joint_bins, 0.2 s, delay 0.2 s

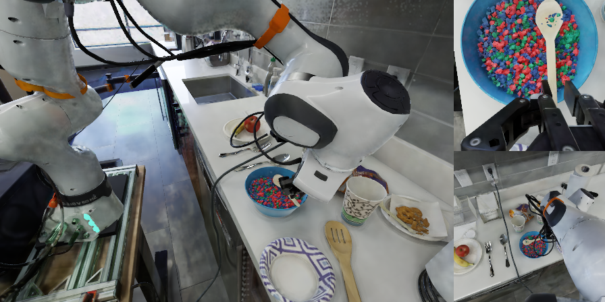R joints -30 20 3 -111 25 119 51, 544 -183 99, 2 42 -91, 100 -6 0, 21. Camera 292 -538 506, 17 81 -56, 97 -22 -3

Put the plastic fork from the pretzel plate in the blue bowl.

136 127 127 136 111 136 141 86
